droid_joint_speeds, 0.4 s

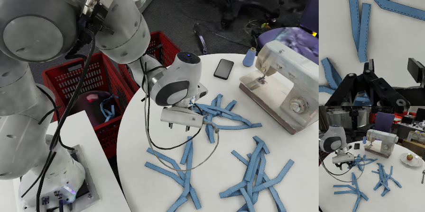R joints -29 11 23 -144 -13 152 -43, 457 -38 106, -3 -3 -100, -74 67 0, 58. Camera 144 -432 843, 31 55 -77, 87 -49 0

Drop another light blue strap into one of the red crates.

[-0.07, 0.15, -0.09, 0.10, -0.09, 0.09, -0.15, 0.33]
